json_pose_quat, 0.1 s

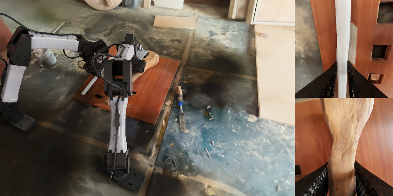R 535 -112 62, 43 -7 -90, -12 -99 2, 45. L 408 101 39, 15 9 -98, 6 -100 -8, 24. Camera -117 -481 776, 54 27 -80, 43 -90 -1
{"right": {"position": [0.535, -0.112, 0.062], "rotation": [0.022, 0.973, -0.056, 0.223], "gripper": 0.045}, "left": {"position": [0.408, 0.101, 0.039], "rotation": [0.041, -0.996, -0.027, -0.078], "gripper": 0.024}}

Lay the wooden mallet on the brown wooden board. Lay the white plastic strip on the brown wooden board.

{"right": {"position": [0.561, -0.103, 0.085], "rotation": [0.033, 0.956, -0.090, 0.277], "gripper": 0.002}, "left": {"position": [0.408, 0.099, 0.040], "rotation": [0.038, -0.996, -0.026, -0.079], "gripper": 0.000}}
